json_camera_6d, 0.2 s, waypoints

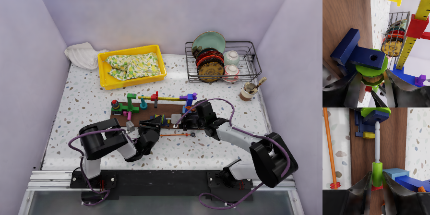R 105 60 1001, -66 -3 75, 4 -100 -1, 16. L -11 63 1011, 15 -67 72, 2 -73 -68, 37. Camera 966, 1 -49 -87
{"right": {"position": [0.105, 0.060, 1.001], "rotation": [-0.748, -0.022, -0.663, 0.036, -0.999, -0.006], "gripper": 0.016}, "left": {"position": [-0.011, 0.063, 1.011], "rotation": [-0.989, -0.116, 0.091, 0.022, -0.729, -0.684], "gripper": 0.037}}

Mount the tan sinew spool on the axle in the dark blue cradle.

{"right": {"position": [0.101, 0.059, 1.002], "rotation": [-0.745, -0.022, -0.666, 0.028, -1.000, 0.001], "gripper": 0.001}, "left": {"position": [-0.011, 0.063, 1.011], "rotation": [-0.989, -0.117, 0.089, 0.025, -0.729, -0.684], "gripper": 0.022}}
